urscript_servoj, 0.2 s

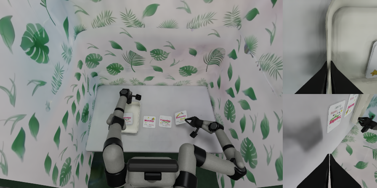R joints 11 75 1 -108 -77 -44 19, 405 -281 85, 48 69 -54, -1 62 79, 1. L joints -45 1 -16 -36 -63 3 -78, 589 166 29, -5 0 -100, -100 7 5, 5. Camera -107 26 1242, 54 2 -84, 1 -100 -2
servoj([0.1834, 1.3044, 0.0090, -1.8882, -1.3400, -0.7601, 0.3322]) # right
rq_move(252) # right
servoj([-0.7784, 0.0131, -0.2798, -0.6270, -1.1016, 0.0524, -1.3651]) # left
rq_move(240) # left

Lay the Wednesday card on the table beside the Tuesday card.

servoj([0.2548, 1.0550, 0.1943, -1.8269, -1.5258, -0.9661, 0.3391]) # right
rq_move(254) # right
rq_move(255) # left
